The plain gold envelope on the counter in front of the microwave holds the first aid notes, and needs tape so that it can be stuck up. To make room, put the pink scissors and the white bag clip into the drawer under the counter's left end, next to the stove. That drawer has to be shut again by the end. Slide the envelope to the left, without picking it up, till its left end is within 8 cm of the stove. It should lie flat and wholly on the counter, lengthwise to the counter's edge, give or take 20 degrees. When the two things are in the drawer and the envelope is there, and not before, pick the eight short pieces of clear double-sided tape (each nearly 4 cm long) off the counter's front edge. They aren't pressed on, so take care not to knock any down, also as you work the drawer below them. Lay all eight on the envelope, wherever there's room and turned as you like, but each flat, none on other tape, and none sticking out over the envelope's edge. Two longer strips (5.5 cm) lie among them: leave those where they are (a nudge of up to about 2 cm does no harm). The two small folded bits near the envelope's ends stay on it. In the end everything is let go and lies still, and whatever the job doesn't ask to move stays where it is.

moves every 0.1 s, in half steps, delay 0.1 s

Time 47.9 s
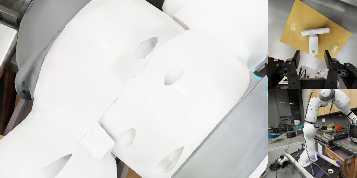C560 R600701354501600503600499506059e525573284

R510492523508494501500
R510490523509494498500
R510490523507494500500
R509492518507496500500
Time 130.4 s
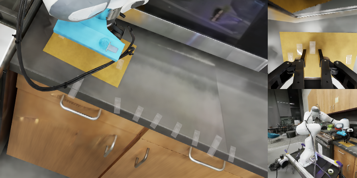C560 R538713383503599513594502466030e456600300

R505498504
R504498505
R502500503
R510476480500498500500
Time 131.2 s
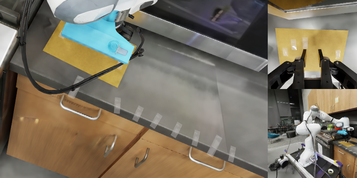C560 R543708378506599513595499468030e456597298

R519494423488482507500
R519496425488480507500
R520496424486478505500
R526494415486476505500
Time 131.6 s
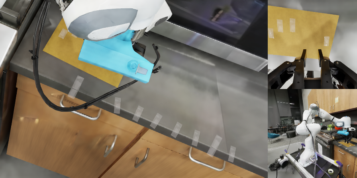C560 R548707366503600509597499477030e459592295

R519494433488482504500
R521496431489482506500
R522500433489482506500
R525500433490482503500
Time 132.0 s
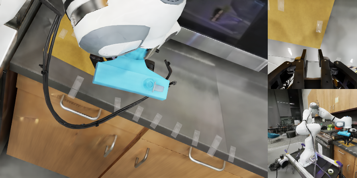C560 R552708354501600504599499487030e461590294

R520498450492486503500
R518502461494492502500
R518506471497496502500
R521508474
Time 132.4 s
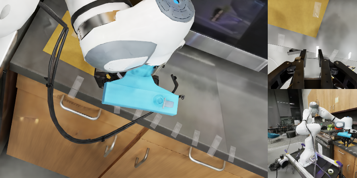C560 R554709346500600501600500494030e462588294

R521508479
R522506489
R517508499
R513512508
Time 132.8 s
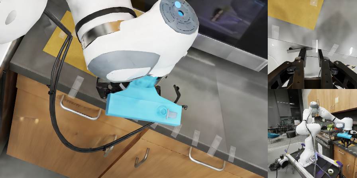C560 R555711341499600500600501494030e463588294

R511514512
R512514513
R512512513
R515510513
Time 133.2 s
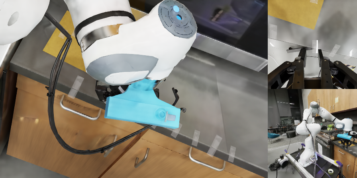C560 R555713341499600499600501495030e464588295

R515508513
R515504513
R515500513
R514498515
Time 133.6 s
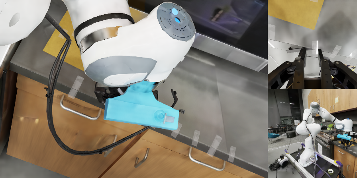C560 R555714340498600499600501495030e464588296

R514498515
R514498515
R514498515
R510498513
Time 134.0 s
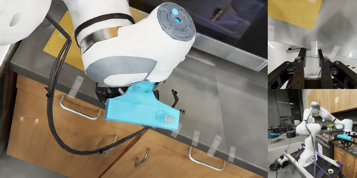C560 R556714341499600500600501494030e464588296

R506500511
R502500506
hold
hold
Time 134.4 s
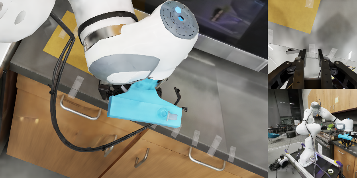C560 R557714342499600501600501494030e465589297

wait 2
R498504497
R498510497
R499514496
R502518496
R505516496
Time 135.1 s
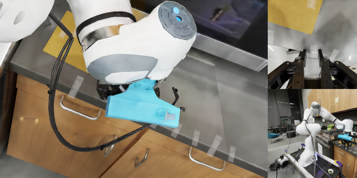C560 R556715343499600501600501494030e465589297

R504516495
R504512495496498498469
R502514493496498498469
R500512493497498500473
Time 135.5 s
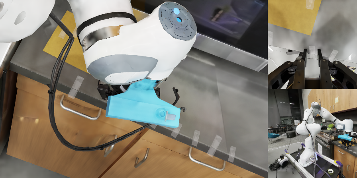C560 R557715343499600501600501494017e466589297

R500514490497498500483
R500512487496498498487
R500512487496498498487
R500508487496498498487
R500506487
R500500500500500500490
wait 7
R499476521
R496454541
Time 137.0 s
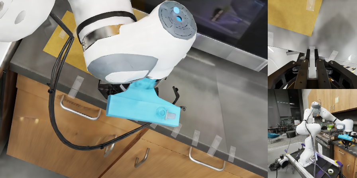C560 R557715344499600502600501494013e466589297

R490446566504510499490
R479446579506520501490
R473458571506522501490
R468474570506526501490
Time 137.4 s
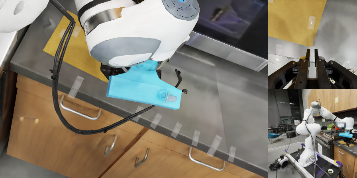C560 R556708356501600507599500489013e465589297

R464484572506530501490
R464492578507532500490
R465502582507532500490
R469508579505530496490
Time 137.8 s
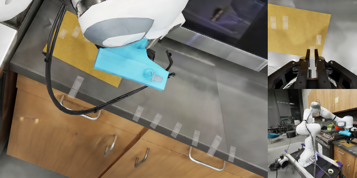C560 R551706368500599513597503476013e464590297

R476512568504526495490
R490512546501518494490
R497516535500512493490
R502520529498508494490
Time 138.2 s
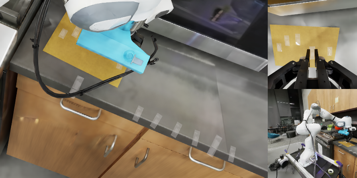C560 R547707377502599516595503468013e461593298

R502520529498506497490
R501520527498506497490
R502516519498506497490
R503518510495504496490
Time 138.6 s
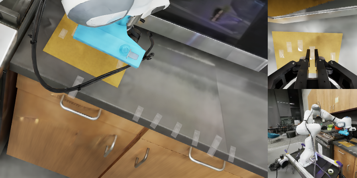C560 R546708380502599517594503467013e461595300

R502522503495504496490
R503524500495504496490
R504526499496504498490
R504524499498504497490
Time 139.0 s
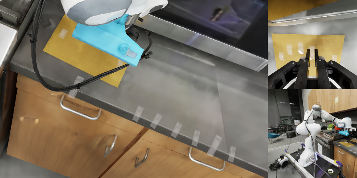C560 R546710381502599517594503466013e461596301

R504522499498504497490
R504518499
R504514499
R504512499
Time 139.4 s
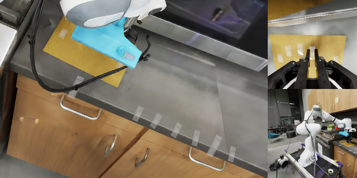C560 R546712381502599517594504465013e461597302

R504510499
R503510498
R503510498
R503508498
R502504499
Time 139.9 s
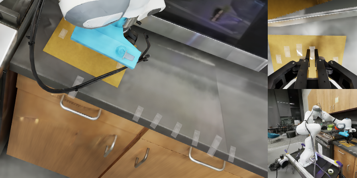C560 R546713381503599516594502465013e461598303

hold
hold
hold
hold
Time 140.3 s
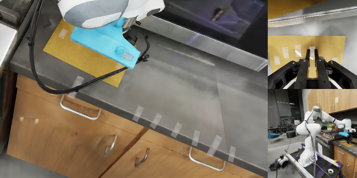C560 R547713381505599515594501465013e460600303

hold
hold
hold
hold
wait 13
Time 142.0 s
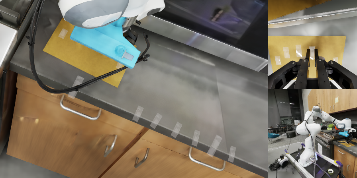C560 R546713382504599516593502465013e461599303

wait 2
R500500497499500498517
R500500497499500498517
R500500497499500498517
R500500497499500498509
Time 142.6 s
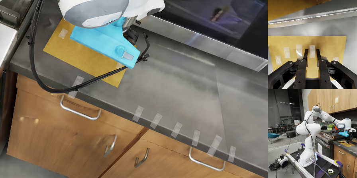C560 R546713382504599516593502465026e461599303

hold
hold
hold
hold
hold
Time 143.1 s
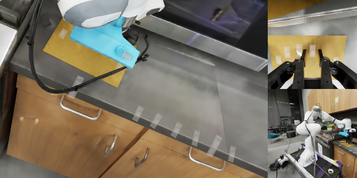C560 R546713381504599515594502465030e460599303

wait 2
R511478484
R520456467
R530456444494500502500
R531466426492500506500
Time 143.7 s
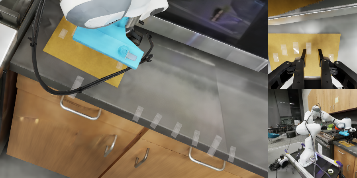C560 R549710379506599514593499464030e460598302

R529480423492500509500
R532490420492498509500
R532496420494496509500
R530498424494494509500
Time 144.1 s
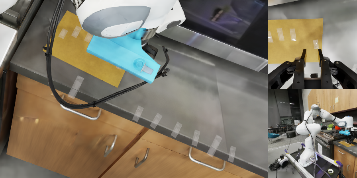C560 R556707365505600508592498462030e461595300

R533498425494494509500
R537498424493494508500
R538496428493496508500
R538502431496496508500
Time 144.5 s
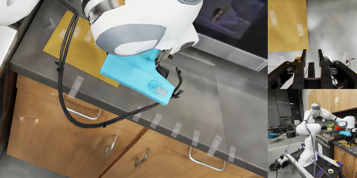C560 R561707354503600503592498461030e463593299

R534506439496496508500
R531508449498494507500
R525512461500494507500
R522512473504494505500
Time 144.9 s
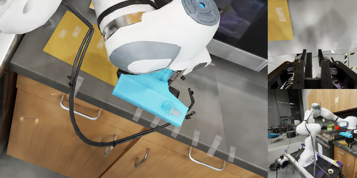C560 R566708343501600498592498461030e466592301

R517514482504494505500
R514514489505494504500
R510512500507494502500
R509516508507494502500
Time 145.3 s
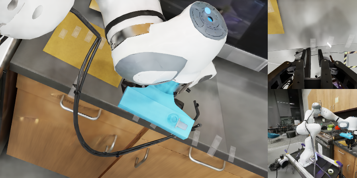C560 R568710337500600497592499461030e467592301

R508518514508494501500
R509520518508496501500
R510518520507496500500
R513518520509496498500
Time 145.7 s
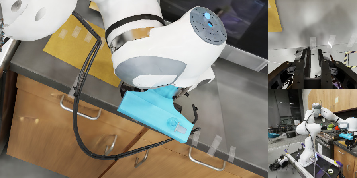C560 R567712336499600496592500461030e468592302

R514514522509496498500
R514512522509496498500
R516508521509496498500
R517506522509496498500
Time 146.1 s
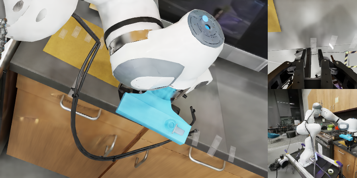C560 R567713336498600496592500461030e469593303

R515504523509496498500
R515504523509496498500
R513502520509496498500
R508500514506498498500
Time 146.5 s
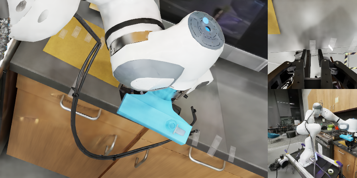C560 R569714338499600498593500462030e470593303

R503500510e501502502
R498500504
hold
hold
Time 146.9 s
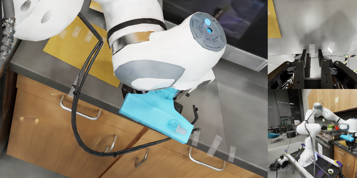C560 R569714339500600501593501463030e470592304

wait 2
R498504497
R498508497
R499512496
R501516494
R505516494
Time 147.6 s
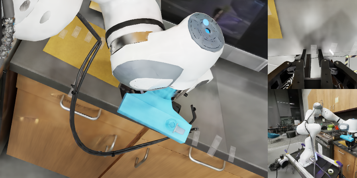C560 R568715340499600501593501463030e470592304

R507514492
R506512491497500500469
R506510491497500500469
R504510492497500500473
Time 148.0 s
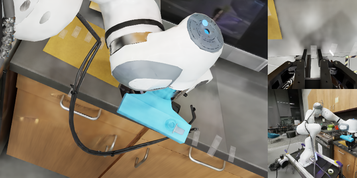C560 R569715340499600501593501463022e470593304

R501510492496500501483
R503510490496500501487
R503510490496500501487
R503510490496500501487
R503510490
R500500500500500500490
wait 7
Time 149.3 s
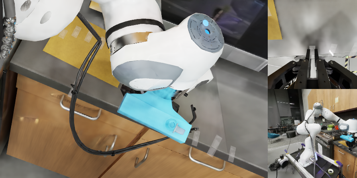C560 R569715340499600502593501463013e471592304

hold
hold
R497476520
R495452539
R484446565502500499490
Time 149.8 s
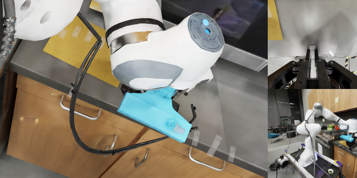C560 R569714341500600502593501463013e470592304

R474448578503502498490
R465460577503502498490
R460474576503502498490
R458484577503504498490
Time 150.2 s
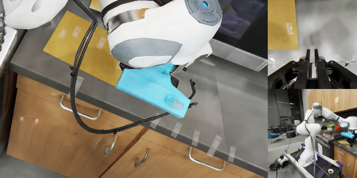C560 R566708353501600507594501466013e468592302

R459490579506504498490
R460500583508504497490
R463506581506504495490
R472508572505504494490
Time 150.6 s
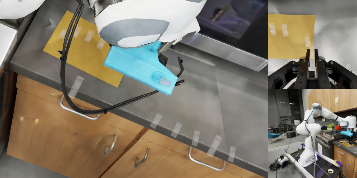C560 R559706365501599512594503467013e466592301

R484508548502506493490
R489512538501506494490
R494516532498506494490
R496518531496506495490
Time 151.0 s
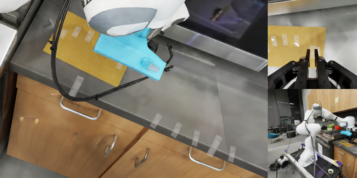C560 R555707374501599515594504467013e465594302

R497520530496506495490
R503516520496506495490
R507518512498506497490
R508522507498506497490
